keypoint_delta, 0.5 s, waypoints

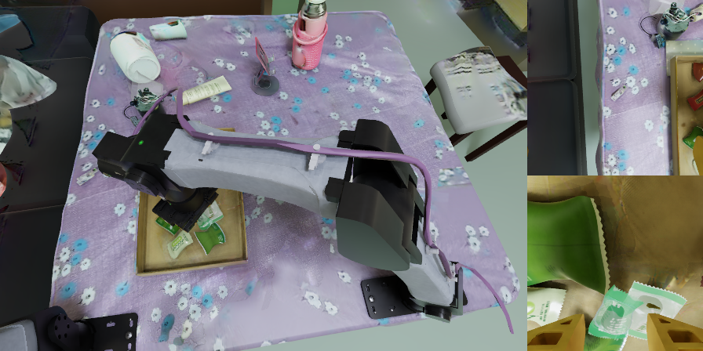R -107 515 158, 0 100 1, 55 -1 83, 32. L -364 240 201, -5 87 49, 99 0 11, 93. Camera 559, 5 90 42, 100 -5 0

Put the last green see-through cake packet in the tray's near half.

R502500503501499495507499502 L500500500
